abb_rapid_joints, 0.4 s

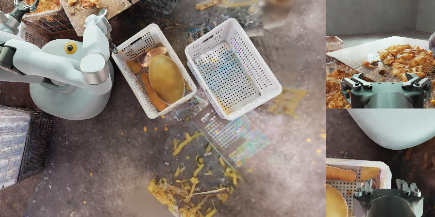R joints -78 -2 6 121 -22 15 -55, 235 -349 332, -4 9 -100, 65 76 4, 60. L joints 105 -79 -33 -128 -9 14 4, 416 201 438, 95 -15 -28, -15 -99 0, 102. Camera -41 -905 1438, -1 14 -99, 26 -96 -14
T_ROB_R: MoveAbsJ [-77.7,-2.3,6.0,120.9,-22.3,14.8,-55.1], vmax, fine, tool0;
T_ROB_R: g_MoveTo 60.3;
T_ROB_L: MoveAbsJ [104.7,-79.1,-32.5,-128.3,-9.5,13.8,4.0], vmax, fine, tool0;
T_ROB_L: g_MoveTo 101.8;

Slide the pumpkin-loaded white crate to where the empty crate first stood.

T_ROB_R: MoveAbsJ [-76.1,4.9,7.8,120.4,-23.7,12.7,-61.5], vmax, fine, tool0;
T_ROB_R: g_MoveTo 61.5;
